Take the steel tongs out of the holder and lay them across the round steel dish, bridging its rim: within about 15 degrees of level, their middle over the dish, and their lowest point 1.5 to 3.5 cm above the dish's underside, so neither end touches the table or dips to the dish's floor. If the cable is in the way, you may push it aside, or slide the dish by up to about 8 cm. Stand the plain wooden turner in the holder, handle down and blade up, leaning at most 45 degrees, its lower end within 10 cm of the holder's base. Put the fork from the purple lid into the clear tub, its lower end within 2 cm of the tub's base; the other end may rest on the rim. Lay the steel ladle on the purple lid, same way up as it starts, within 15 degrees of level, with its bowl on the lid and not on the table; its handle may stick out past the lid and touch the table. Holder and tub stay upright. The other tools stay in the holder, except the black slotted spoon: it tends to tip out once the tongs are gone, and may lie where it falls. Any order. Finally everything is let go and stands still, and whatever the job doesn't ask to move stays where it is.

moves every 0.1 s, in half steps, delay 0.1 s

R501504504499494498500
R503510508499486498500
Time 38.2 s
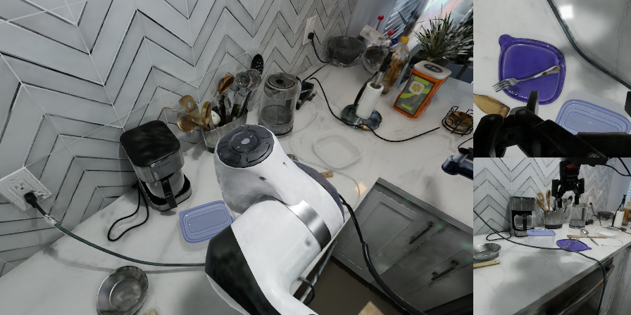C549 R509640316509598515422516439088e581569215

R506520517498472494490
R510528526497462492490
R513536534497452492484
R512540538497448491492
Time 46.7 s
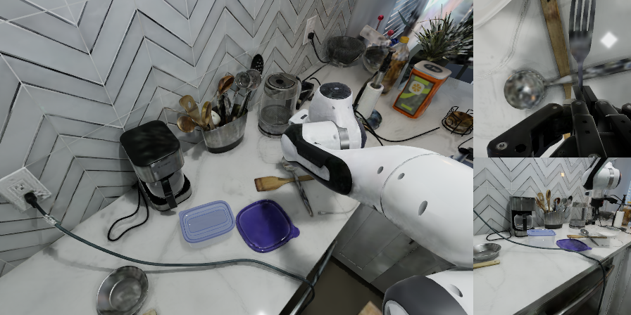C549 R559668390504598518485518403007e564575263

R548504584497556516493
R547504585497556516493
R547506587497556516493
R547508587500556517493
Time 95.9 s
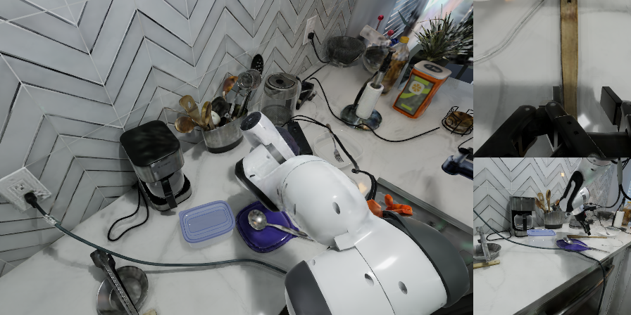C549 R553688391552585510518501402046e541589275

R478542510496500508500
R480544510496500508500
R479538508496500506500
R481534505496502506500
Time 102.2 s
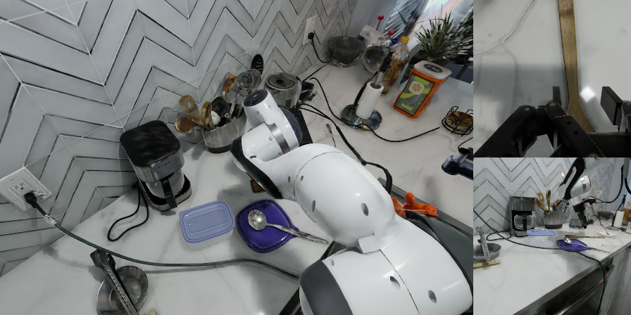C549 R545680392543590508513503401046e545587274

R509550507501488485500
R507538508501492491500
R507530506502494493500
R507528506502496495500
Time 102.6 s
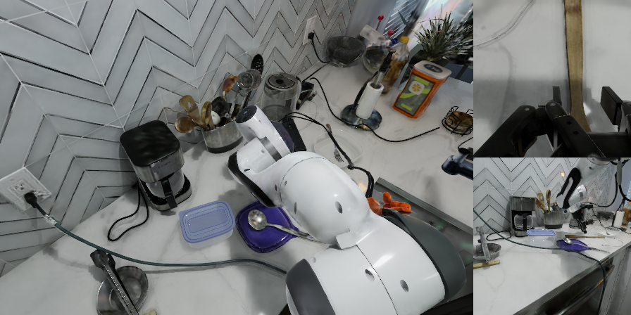C549 R546686392548587509517501401046e542590276

R504528505502496495500
R504524505
R501524504
R501524504
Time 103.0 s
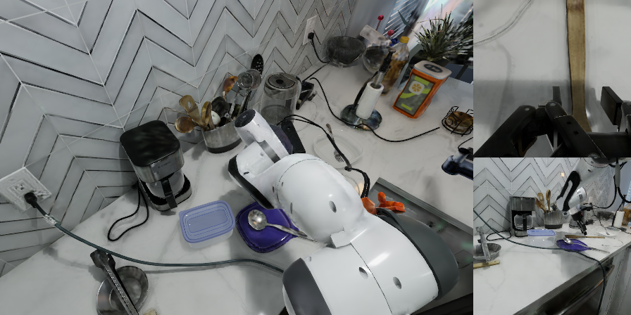C549 R547689393549586509518500402046e541591276

R501526504
R501524504
R501520504
R501514504
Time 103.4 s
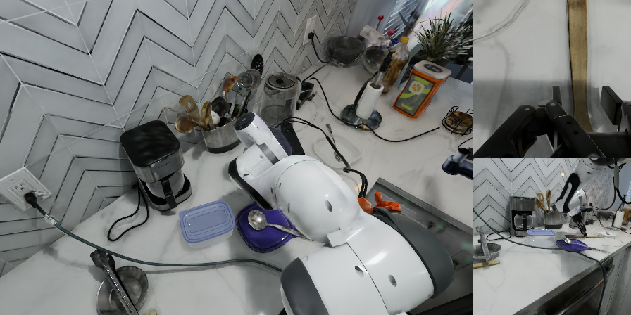C549 R547691393550586509518500402046e540592277

R501510504
R501510504
R501508502
R503506501
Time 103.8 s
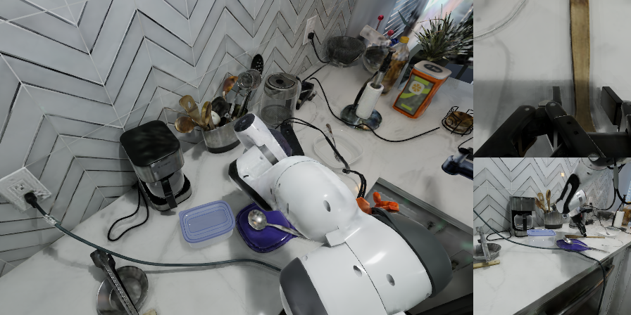C549 R547692393550586510519501402046e540592277

hold
hold
hold
hold
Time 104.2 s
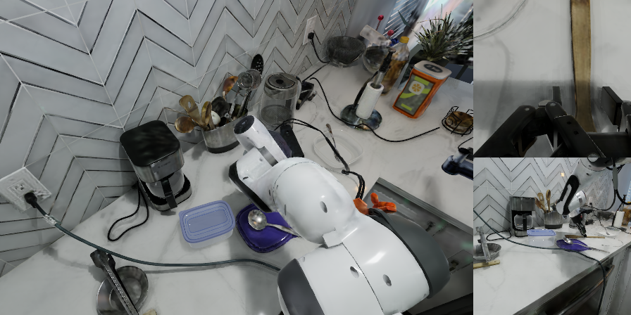C549 R547693393550586511519501402046e539592277

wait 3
R496504495498500501500
R492508490497500503500
R492510490
R493510492
R493508494497500503460
R494506496497500503460
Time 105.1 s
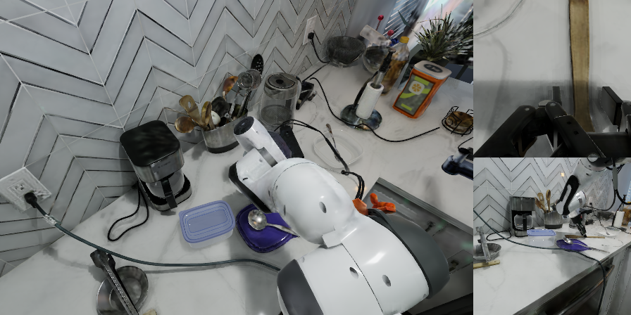C549 R547693392550586510519501402044e539592277

R494504496497500503460
R494504496497500503465
R494504496497500503474
R494504496497500503476
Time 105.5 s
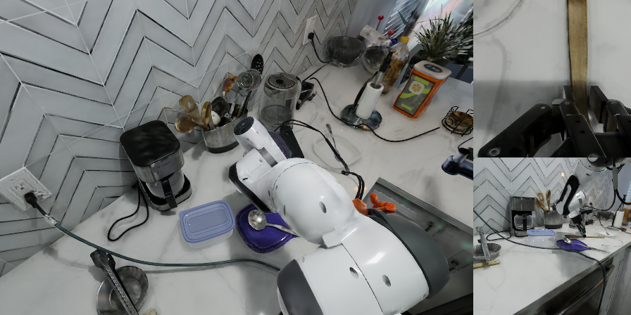C549 R547693392550586510519501402024e539592277

R492482495497500503476
R489462493497500503476
R479420495500504511490
R471382498503508518490
R465366502505514530490
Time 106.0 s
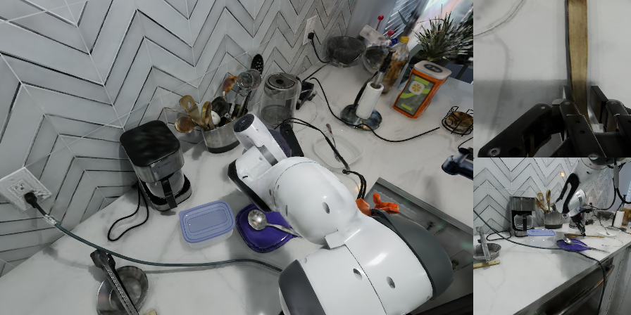C549 R544688393547588511517503402024e541590275

R464366507508518538490
R468380512508522544490
R471396515508522544490
R470406517508524544490
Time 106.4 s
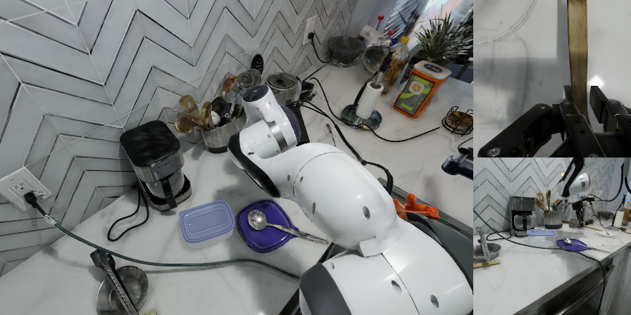C549 R538670395528595512505512401024e547585272

R468410518508524544490
R464410518510524545490
R464408518510524545490
R462406518510526545490
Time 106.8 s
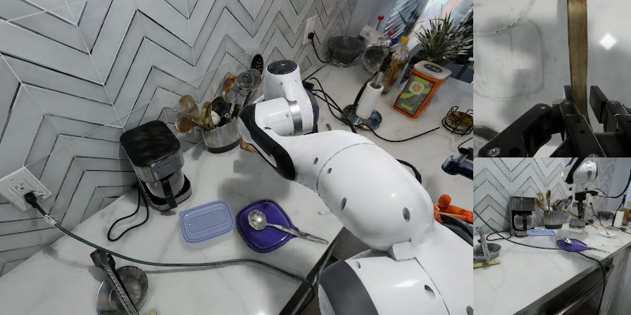C549 R533658398507599516490516402024e552582270

R461404521513526546490
R462406523513526546490
R462408523513526546490
R462408523513526546490
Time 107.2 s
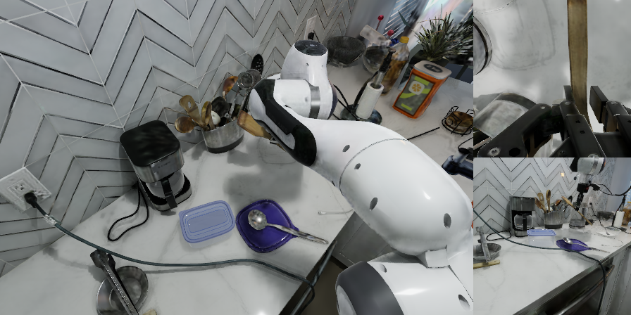C549 R527645401485596522473518405024e556579267

R462410523513526546490
R461410521513526546490
R460412519513526546490
R461412515511526547490
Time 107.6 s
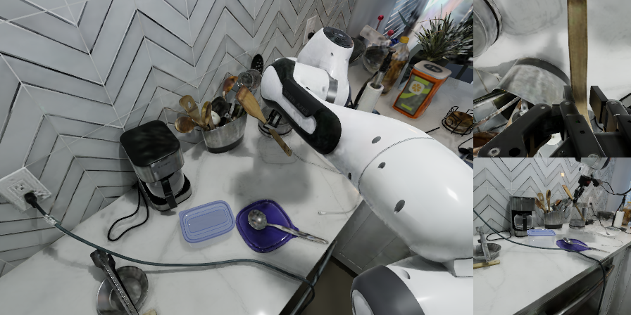C549 R521633405468590531459516410024e559577265

R462414512511524547490
R463416509510524545490
R465418509510524545490
R464422511512524545490
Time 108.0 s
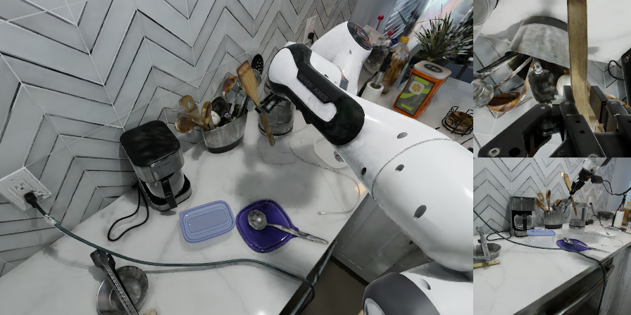C549 R514618409451576543443509418024e561575262

R462424514512522545490
R461436527515518539490
R460444541516514537490
R455462557519508527490
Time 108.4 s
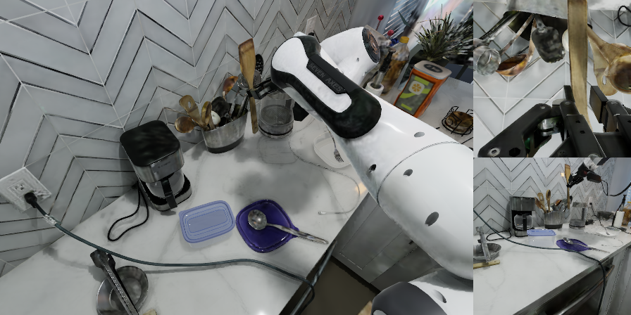C549 R507607413440560553433500426024e561575262

R455478574522502520490
R458490584521500511490
R459500586519498506490
R463504580515498501490
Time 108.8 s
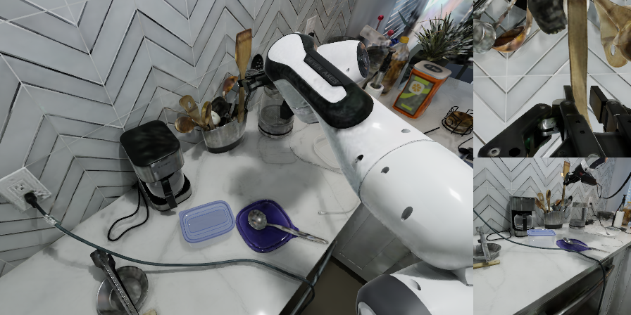C549 R501606420436549559432497427024e558578266

R465502573513498500490
R470498562510498498490
R476494551510496498490
R480494544510496498490
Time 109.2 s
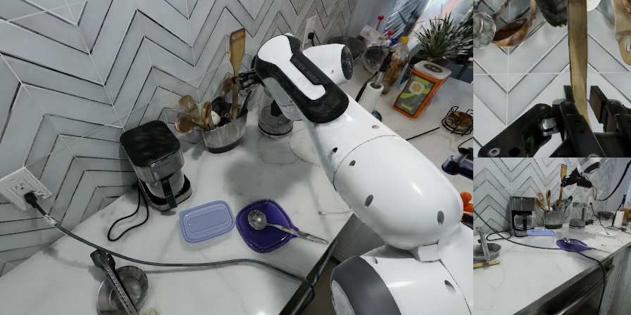C549 R497608427435547560431499427024e554582272

R482494539508496499490
R483496534508496497490
R482496532508496497490
R481498530506496498490
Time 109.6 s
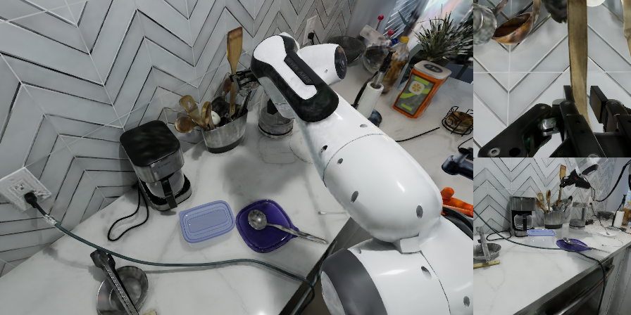C549 R495608431435546561431500427024e553585275

R481498530506496498490
R486496525
R488494519
R491492516
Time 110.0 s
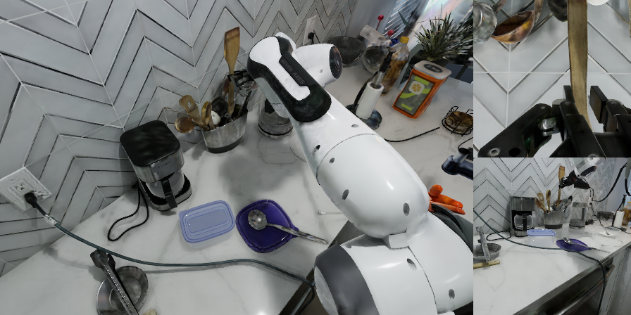C549 R494609433436546561432501427024e552587277

R494490513
R493490511
R495494508
R496498506
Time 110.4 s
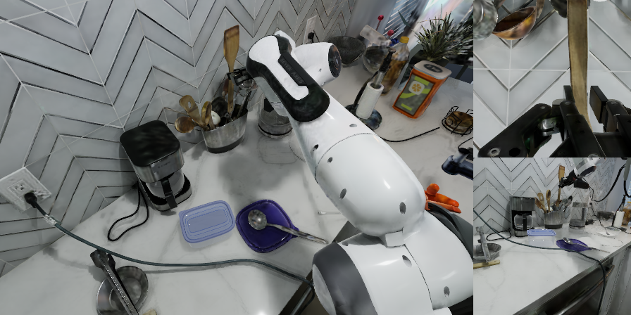C549 R494608434435545561432502427024e551588278

R496500501
hold
hold
hold
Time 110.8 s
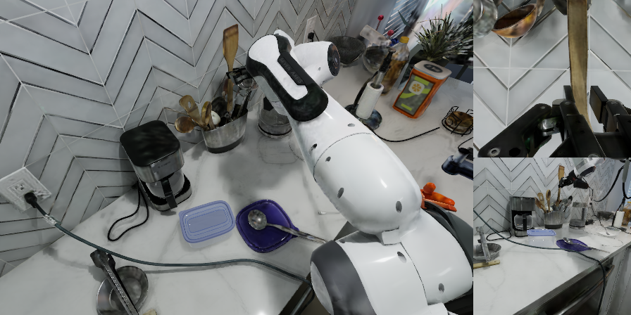C549 R493608435435545561433502426024e551588279

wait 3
R501514497
R501528497
R501548497
R503564497
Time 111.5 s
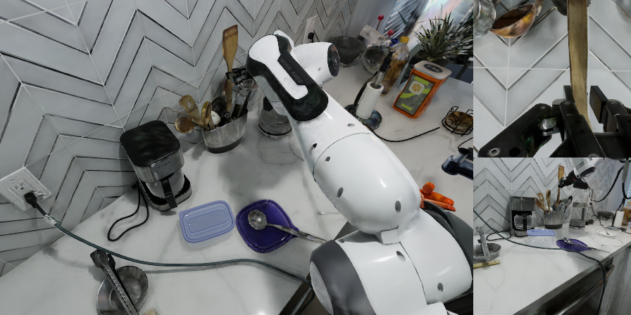C549 R492610435434545560433502426024e551589280

R504576494
R508580493
R507584491503506497490
R508586488502506495490
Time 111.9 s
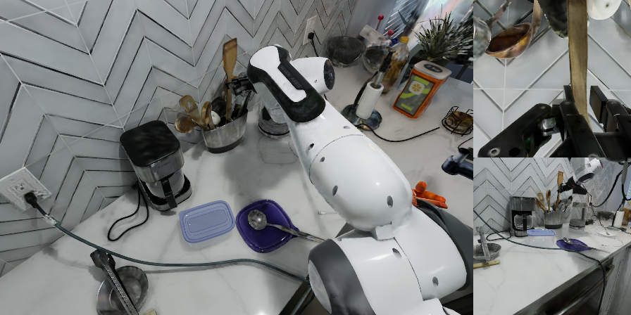C549 R492620435433545559434501425024e551590281

R505586485504506494490
R504586482505504492490
R501580478509504490490
R498578477510504488490
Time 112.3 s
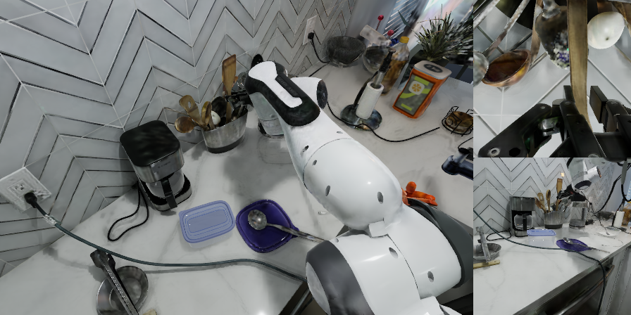C549 R491631434434545560434503425024e550590281

R495572476510504486490
R495564476510504486490
R499550479506504487490
R499542481507506489490
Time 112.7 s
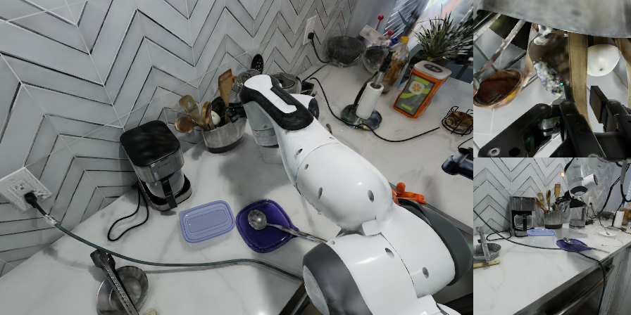C549 R489641432436545562434510425024e549591281

R500536483505506490490
R500532483505506490490
R500528483503504490490
R502528482503504490490
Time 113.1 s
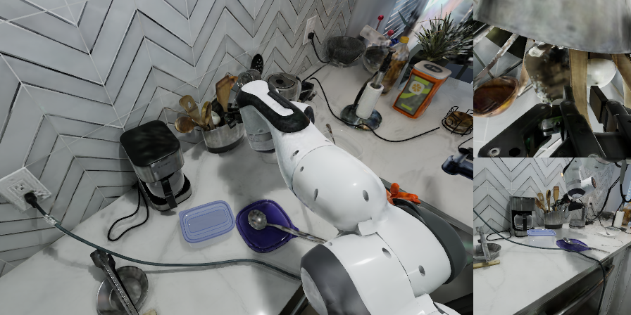C549 R488645431437545564434514426024e548591281

R502530482503504490490
R499534481503504490490
R499534481503504490490
R500530483501504491490
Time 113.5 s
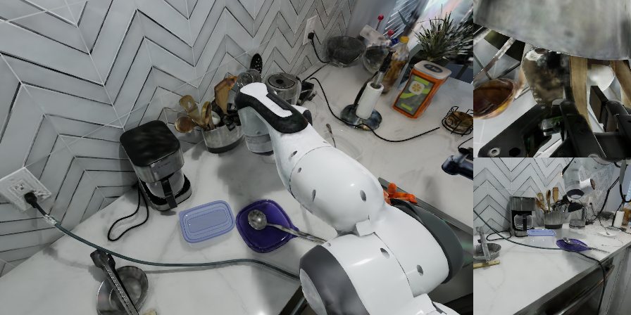C549 R487647431438544565435516426024e547591281

R502526482500506494490
R505520483500506494490
R505518483500504494490
R505518483498504494490
